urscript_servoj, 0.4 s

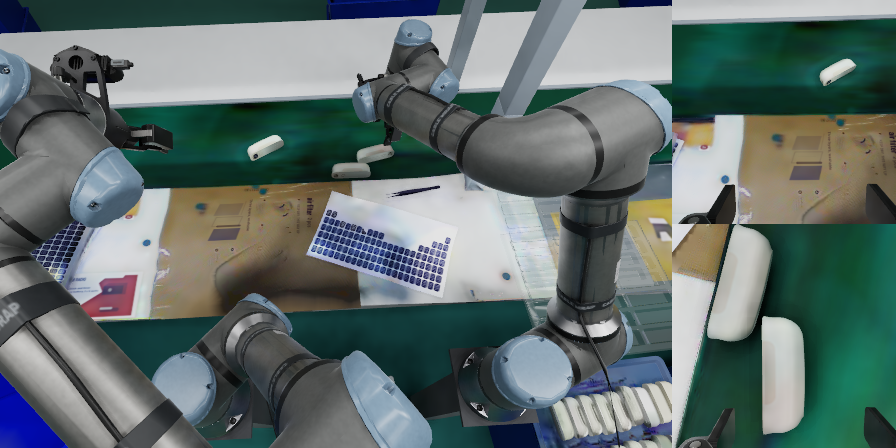R joints -67 -123 -85 -61 99 -80, 664 -120 78, -4 15 -99, 97 23 0, 88. L joints -45 -52 -111 -86 71 42, 366 356 414, 46 0 -89, -1 -100 -1, 87. Camera -82 36 949, 47 -1 -88, -5 -100 -1
servoj([-1.1682, -2.1445, -1.4852, -1.0565, 1.7211, -1.3980]) # right
rq_move(0) # right
servoj([-0.7904, -0.9115, -1.9413, -1.5070, 1.2426, 0.7262]) # left
rq_move(0) # left

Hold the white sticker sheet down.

servoj([-1.1728, -2.1562, -1.4801, -1.0557, 1.7279, -1.4130]) # right
